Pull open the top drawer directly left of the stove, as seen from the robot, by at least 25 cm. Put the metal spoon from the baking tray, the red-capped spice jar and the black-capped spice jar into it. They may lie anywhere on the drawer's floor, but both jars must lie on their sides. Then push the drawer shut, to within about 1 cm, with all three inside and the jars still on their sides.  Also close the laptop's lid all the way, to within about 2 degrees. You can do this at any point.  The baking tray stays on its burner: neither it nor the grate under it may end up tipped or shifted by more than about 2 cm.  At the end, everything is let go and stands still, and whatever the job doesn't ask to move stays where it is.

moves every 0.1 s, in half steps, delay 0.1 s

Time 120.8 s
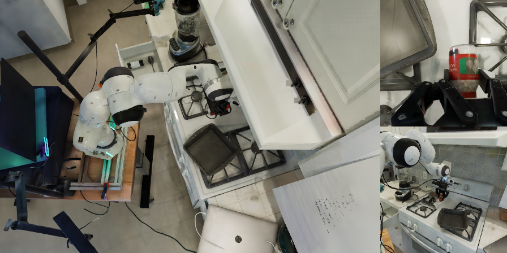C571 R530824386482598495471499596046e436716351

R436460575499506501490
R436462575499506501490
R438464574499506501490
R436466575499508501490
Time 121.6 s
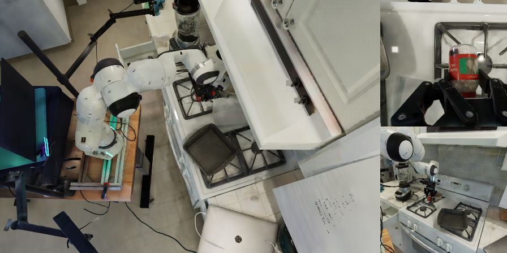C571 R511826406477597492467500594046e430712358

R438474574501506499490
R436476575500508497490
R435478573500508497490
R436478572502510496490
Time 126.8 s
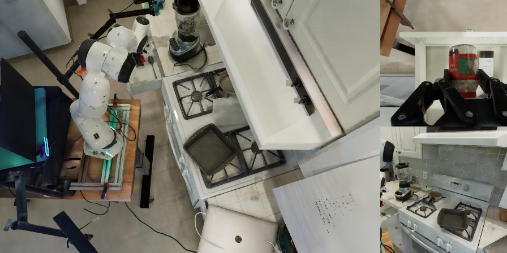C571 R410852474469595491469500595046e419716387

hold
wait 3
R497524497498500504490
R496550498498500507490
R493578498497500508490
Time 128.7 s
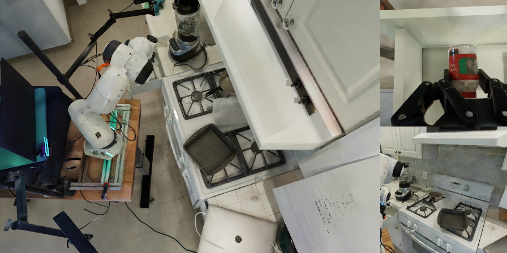C571 R407887471459590484471504596046e432740402

R503536514508498500490
R503534514508498500490
R503528514508496500490
R503526514509496497490
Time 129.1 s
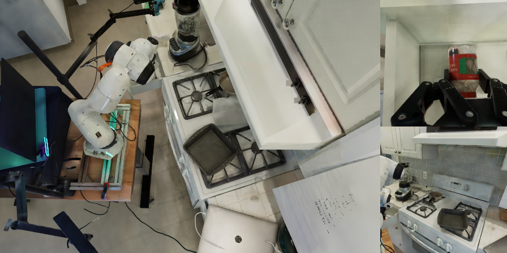C571 R408891471459590484471503596046e433743403

R501526513509496497490
R501526513507496499490
R500520511507498499490
R501516513508498500490
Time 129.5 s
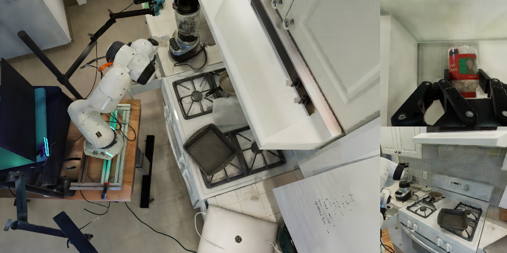C571 R408894471459590484470503595046e433745404

R503512511508498500490
R503508511508498500490
R501506510507496499490e496500504
R501506510507496499490e496500504
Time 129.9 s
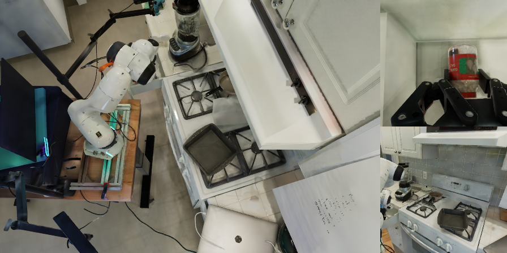C571 R408895472459590484471503596046e433746405

R501506507507498499490
R498504504
hold
R497502497
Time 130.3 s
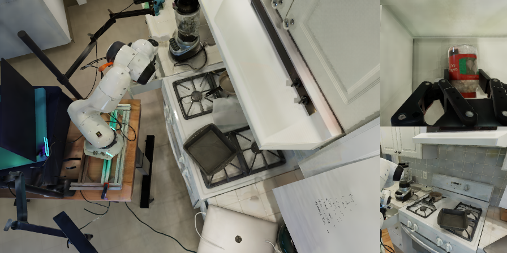C571 R408896473460591486469501595046e433746405

R497502497
R496502496
R496500496
R496500496
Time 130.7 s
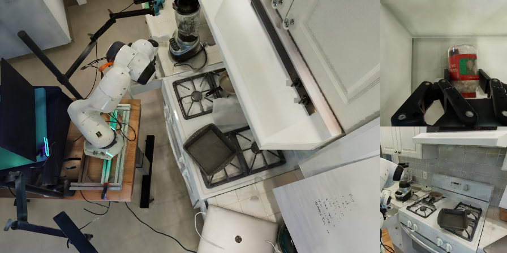C571 R408896473460591487470500595046e433746405

R496498496
R497498497
hold
hold
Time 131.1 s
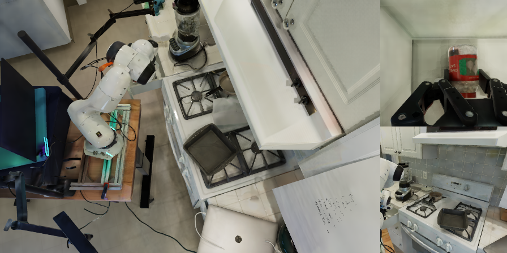C571 R408896473460591487470500595046e433746405

R503496500
R503496500
R503496500
R503496500
R503496500
R503496500
R503496500
R503496500
R503496500
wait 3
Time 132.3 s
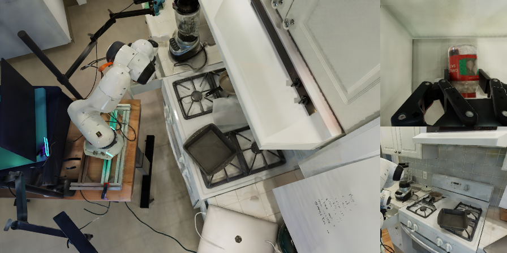C571 R408896473460591488470500595046e433746405

hold
R499500499499500501518
R500500500500500500518
R499500501500500500518
R499500501500500500512
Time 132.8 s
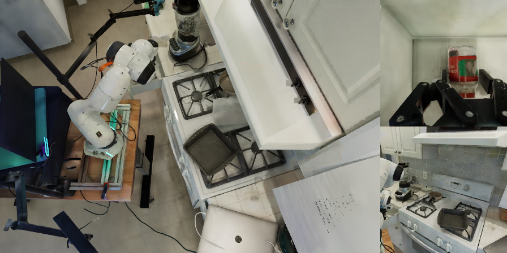C571 R408896473460591488470500595056e433746405

hold
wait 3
R497474500
R499446499
R494408494504498493490
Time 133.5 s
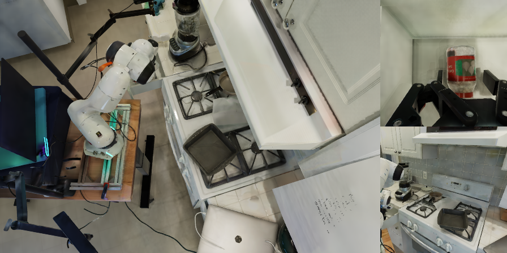C571 R408895473460591487470500595064e432744405

R490378487506498486490
R487360471511496473476
R483354459512496463484
R471364447515494455468
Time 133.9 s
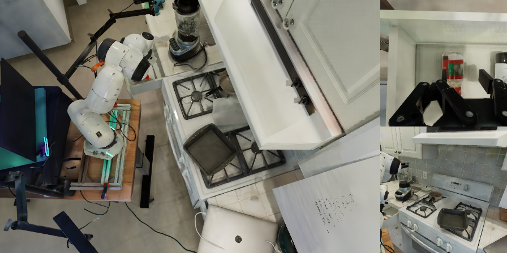C571 R407880474466593489467498594047e426733400

R462378440520492448478
R443412435520492448477
R432440432521494452487
R442464439519496459494
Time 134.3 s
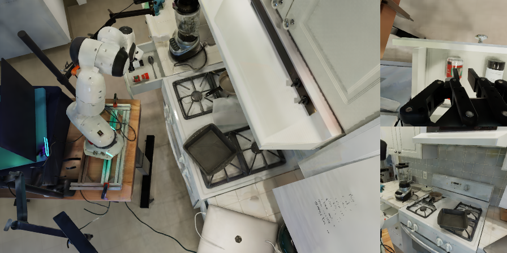C571 R399863468488599495461500592015e409715391

R442486445519496465492
R442500451521496467492
R442508459519496471492
R443532466517498478500
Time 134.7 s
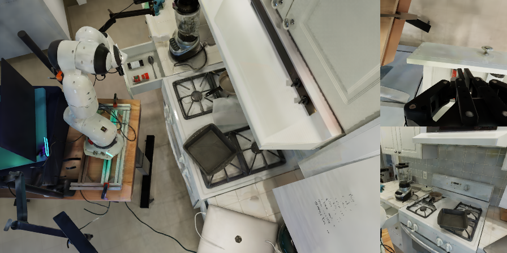C571 R390861460508600501458503591004e396708387

R448554475515498483500
R458562482513498490500
R471580489507500499490
R482586498504500504497
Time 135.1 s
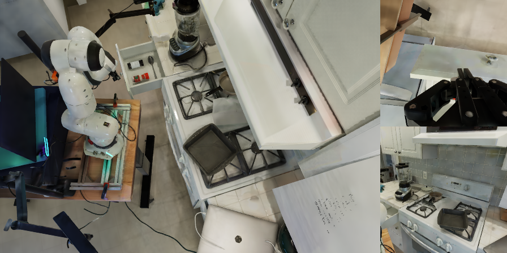C571 R384866455521597507456503590003e390709389

R488586508504500507498
R490580512503500509500
R484566512503500509500
R480556511503500509500
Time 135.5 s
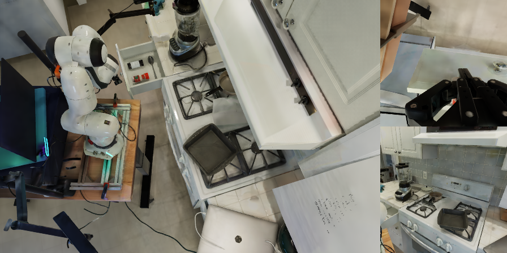C571 R385875454522597508457503590001e390714397

R479548509503500509500
R479544507503498509500
R480540505503498509500
R480540502503498509500
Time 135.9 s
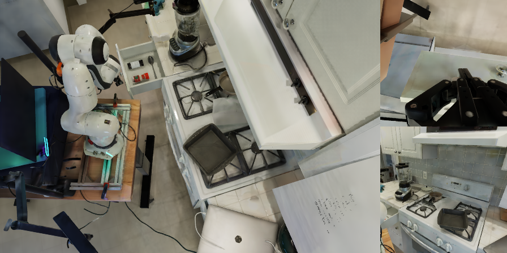C571 R386880455523597508457503590001e390718402

R480540502503498509500
R480540502501500510500
R479534501501500510500
R479528501501498510500
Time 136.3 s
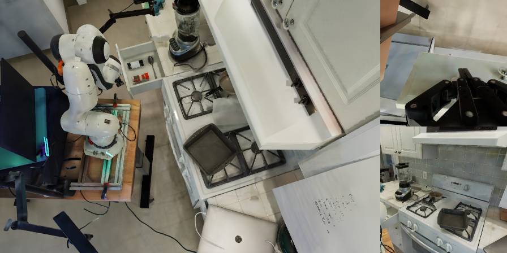C571 R386883456523597508457503590001e389720404

R479522498503498509500
R479518498503498509500
R477518497503498509500
R477518497501498510500
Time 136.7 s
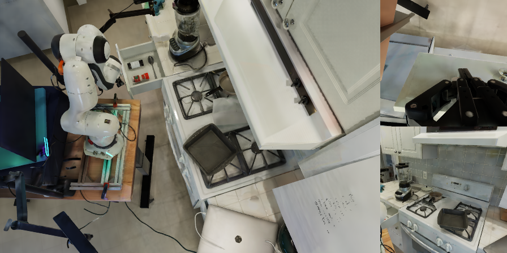C571 R386884456523597508457502590001e389721405

R483516497500500508500
R490512498
R496506501e494506506
Re494502503
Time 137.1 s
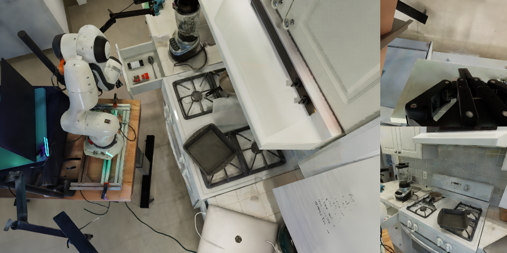C571 R383886456519598508456501590001e389722406

hold
hold
hold
hold
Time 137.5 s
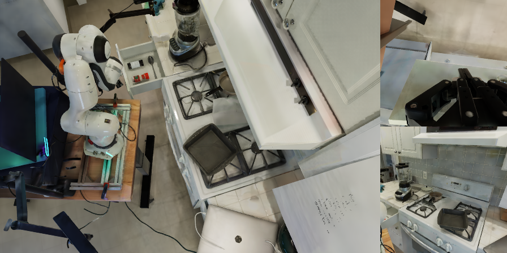C571 R383886456518598509456500590001e389723407

hold
hold
hold
hold
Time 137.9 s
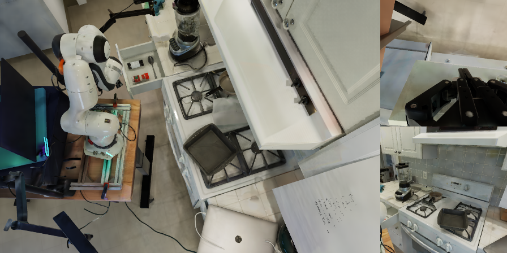C571 R383886456519598509457500590001e389723407

hold
hold
hold
hold
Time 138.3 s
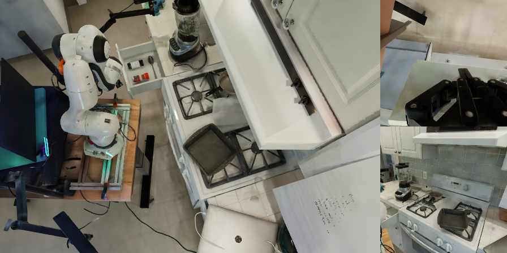C571 R383886456519598508457500590001e389723407

hold
hold
hold
hold
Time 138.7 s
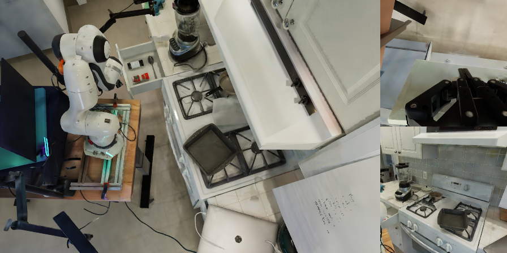C571 R383886456519598509456500590001e389722407

R499498496
R500500497
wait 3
R514500503
R527500508
R539500512503500497500
R546500517
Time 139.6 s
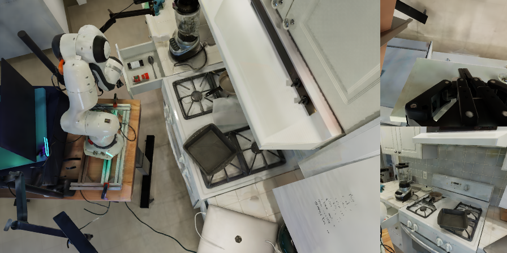C571 R385886456519598508457501590001e389722406

R560502525506502492500
R573502533507502487500
R590502539509502480500
R604504545510506476500
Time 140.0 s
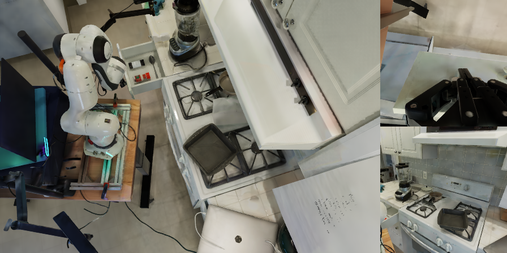C571 R392885457522597509457501590001e390722406

R612506548513508473500
R613508549513508471500
R613510549512508469500
R612510551512508469500
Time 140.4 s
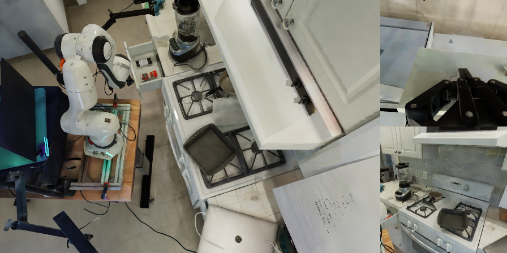C571 R404885461531594513459501591001e390723407

R612512551512508469500
R612510551512508469500
R612510551513508471500
R615510551513508471500
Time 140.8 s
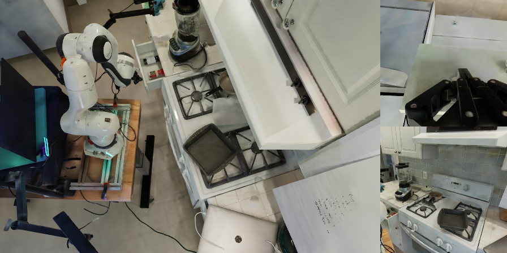C571 R417885465542590516462502592001e390725409

R615510551513506471500e521540530
R615510551513506468500e523540530
R615510551515508469500
R615510551516508468500
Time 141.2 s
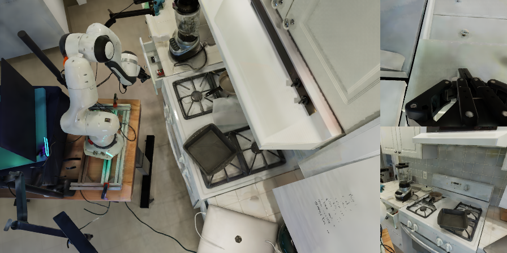C571 R431884469553583518464503593001e391728412

R612510551516508468500
R606510551516506471500
R585512543513504476500e533542523
R574512540512504483500e539536518
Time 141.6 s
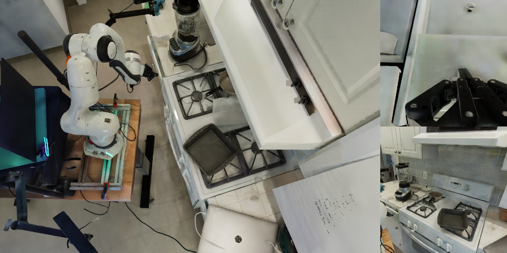C571 R443884473564574520468502595001e393732414

R566510537510504488500
R550510532509502492500
R549510531509500492500
R545512529507500493500e545524507
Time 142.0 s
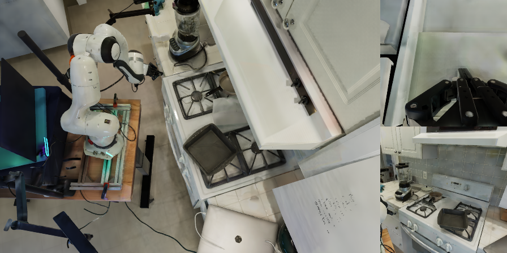C571 R450884475567571520469502595001e396734415

R545512529507500493500e547524505
R538512528506500494500
R536512526506500494500
R536512526504500496500
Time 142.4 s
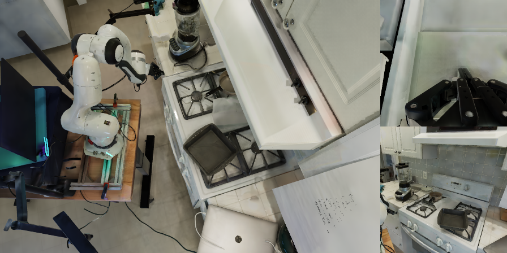C571 R454884477568570521470501595001e400735415

R536512526504498496500e542522504
R538512528504498496500e547522502
R536512526503498494500
R535510525503498494500
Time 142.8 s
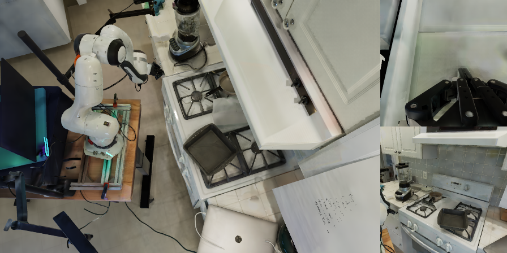C571 R455884477568570521470500595001e402735415

R535508525502498493500
R535508525502498493500
R535508525502498493500e542522501
R535508525504498493500e542522501
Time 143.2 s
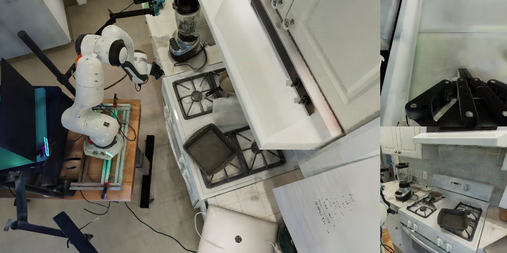C571 R455885477568571521470501595001e404735414

R535508525504498493500
R536506523504498493500
R536506523503498492500
R536506523503498492500
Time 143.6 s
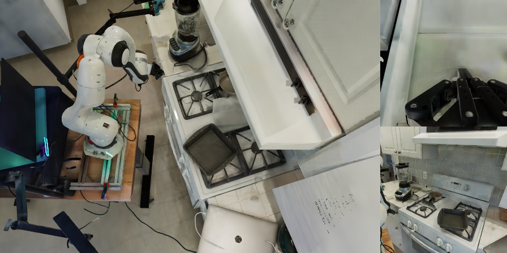C571 R455885477567571521470500595001e406735414

R536506523503498492500
R536506523503498492500
R536506523503498492500
R512498513502500496500
R491490503500500500500
R465478492498500504514
R441466482498500507514
R433462476498500510512e507452461
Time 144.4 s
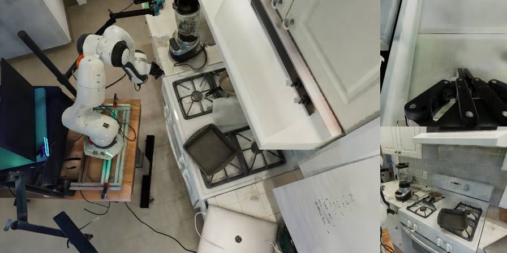C571 R453884477567571521470501595008e406734413

R423444471497498511540e503436448
R422430467497500514540
R431426466495500513540
R438428470497500511540
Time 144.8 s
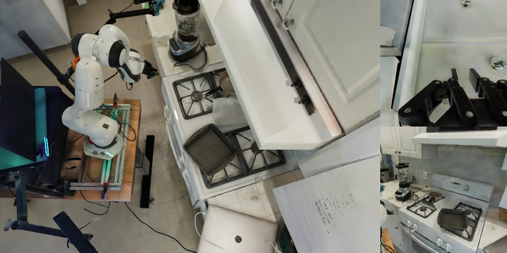C571 R441877474562576520470500595027e404726407

R458452479497498508540
R476474487498498507540
R490492493500498506537
R494502497500500506528
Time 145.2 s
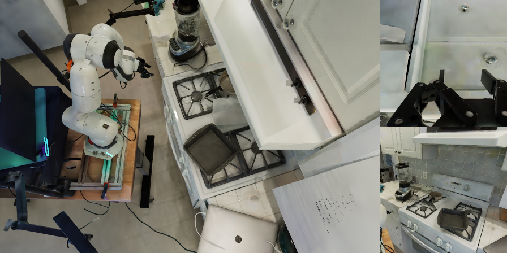C571 R435869471560578519469501595063e402719401

R496506501500500506519
R496504504501500504510
R496504504
R497504503
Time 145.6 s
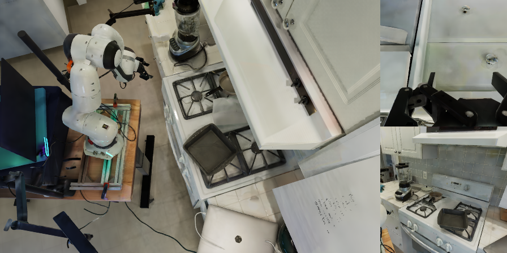C571 R435869470559578519470500595086e402719400

R498502504
R498502504
R500502503
hold
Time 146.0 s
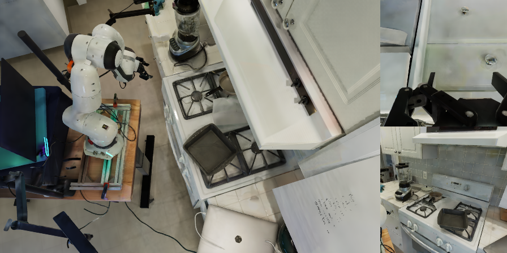C571 R434869471559579519470500595086e403719400

hold
hold
hold
hold
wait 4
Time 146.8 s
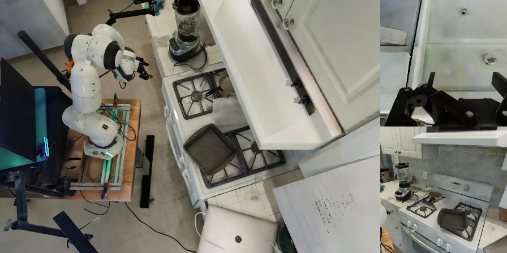C571 R434869471559579519469500595086e403719400

hold
hold
hold
hold
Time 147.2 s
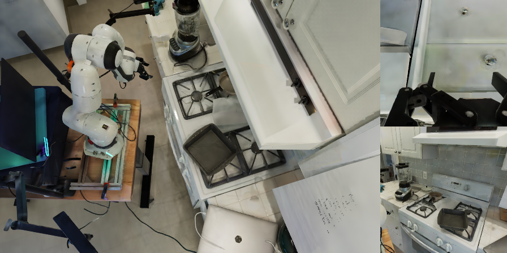C571 R434870471559579519469500595086e403719400

hold
hold
hold
hold
